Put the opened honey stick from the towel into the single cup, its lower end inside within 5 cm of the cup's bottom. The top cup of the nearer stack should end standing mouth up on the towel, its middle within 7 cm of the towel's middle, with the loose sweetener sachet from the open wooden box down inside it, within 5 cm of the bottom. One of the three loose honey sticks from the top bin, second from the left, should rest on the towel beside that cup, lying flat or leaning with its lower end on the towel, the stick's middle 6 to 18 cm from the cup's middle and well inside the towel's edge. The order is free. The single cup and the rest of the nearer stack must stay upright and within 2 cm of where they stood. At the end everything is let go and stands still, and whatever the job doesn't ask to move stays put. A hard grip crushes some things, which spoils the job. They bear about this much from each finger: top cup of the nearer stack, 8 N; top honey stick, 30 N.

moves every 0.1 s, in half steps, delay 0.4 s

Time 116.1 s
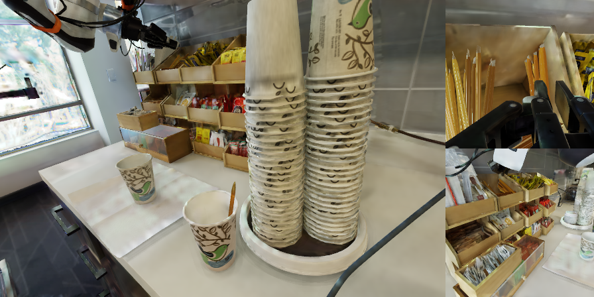C523 R460486467586543526541469414015e402454330

R498498496
R498498496
R498498496
R498498496
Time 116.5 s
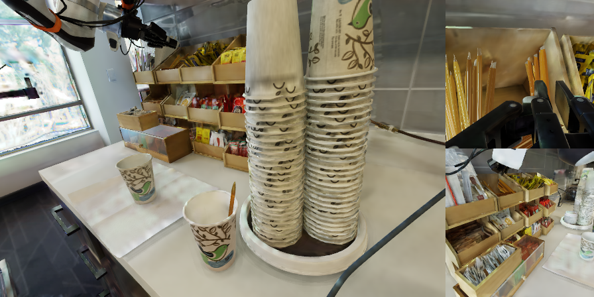C523 R460485467586543526541469414015e402455330

R498498496
R521510498
R540522500
R549526502
R552534507
R548536513
R541536519502496504500
R534530521505496504500
R524524521505496504500
R522520521505496504500
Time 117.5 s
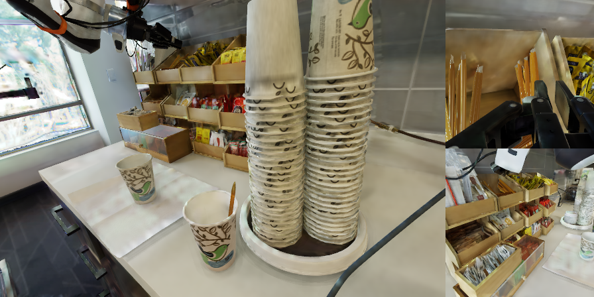C523 R465487465588542523539467414015e403455330

R520520523505496504500
R520520523506496505500
R522522524506496505500
R522524524506496505500
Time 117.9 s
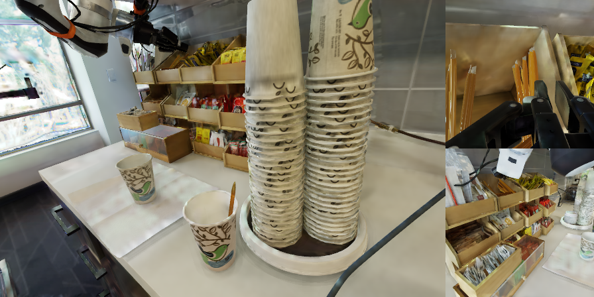C523 R469490465588542523538466414015e405457330

R518520523505496504500
R512518524505496504500
R508514523505496504500
R506512522505496504500
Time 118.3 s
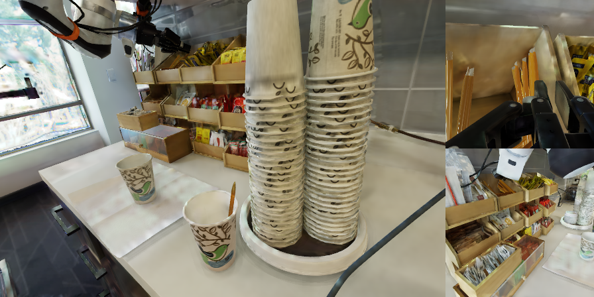C523 R471491466588542523538466414015e406457331

R504512521505496504500
R504512521505496504500
R504512518505496504500
R505510514
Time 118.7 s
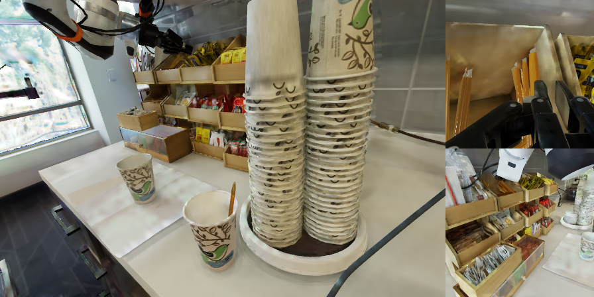C523 R473492466588542523539466414015e407458331

R502506507
hold
hold
R498496499
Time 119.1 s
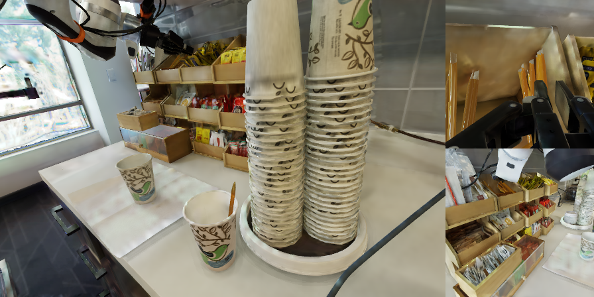C523 R473493468587542525541468414015e408459332

R498496499
R500498497
R500498497
R500498497
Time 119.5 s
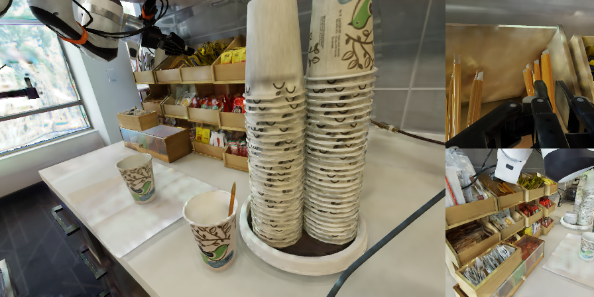C523 R474494469586543526541469414015e408460332

R500498497
R501498496
R501498496
R509494502
R516490505
R522488507
R518492509
R516498512
R516504515
R517506518
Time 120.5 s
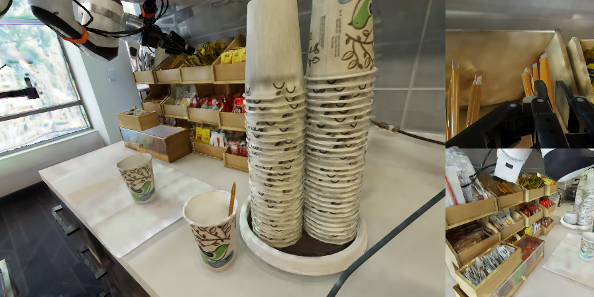C523 R474493469587542526541470414015e408460332

R515508516
R514512515495498504500
R514516515495496504500
R509514514496496502500
